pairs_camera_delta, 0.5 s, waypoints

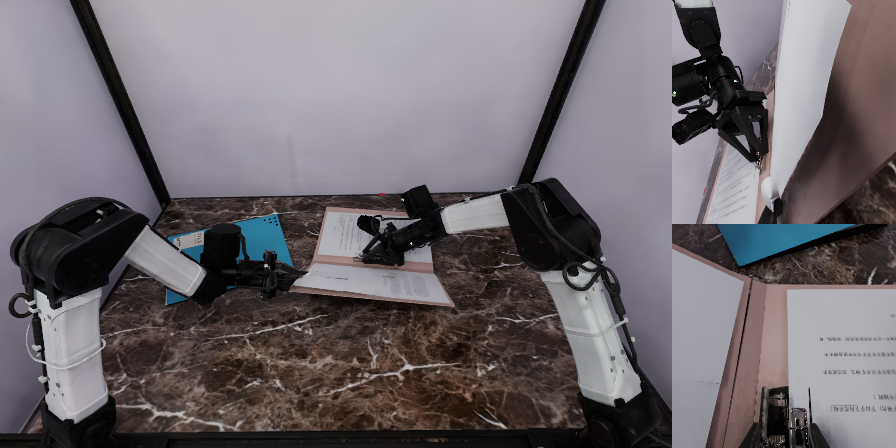R 81 81 885, -79 40 47, 13 -63 76, 28. L -70 114 760, 97 8 24, -8 100 -3, 9. Camera 657, -2 -77 -64

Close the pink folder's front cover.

R: position x=+0 y=+2 z=+0 rotation rx=+0.0 ry=-0.2 rz=-0.5 grip=-12 | L: position x=+3 y=-2 z=-6 rotation rx=+3.0 ry=+2.5 rz=+0.1 grip=-9
